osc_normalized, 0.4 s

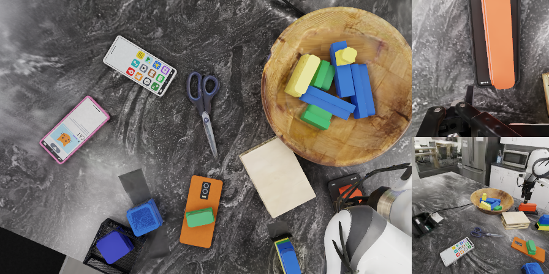R 447 -158 103, -3 2 -100, -44 90 3, 88. Camera 499 204 972, -1 -1 -100, 25 -97 0

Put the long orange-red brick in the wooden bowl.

[-0.111, -0.084, -0.033, 0.005, -0.004, 0.083, -1.00]
